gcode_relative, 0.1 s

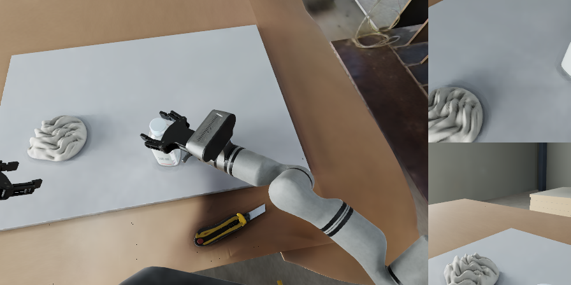R 400 198 194, 36 90 -26, 93 -37 0, 63. L 236 430 208, 52 -19 -83, -39 -92 -3, 63. Camera 128 17 708, 44 8 -89, 17 -99 0

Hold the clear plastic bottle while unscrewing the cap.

G4 P0
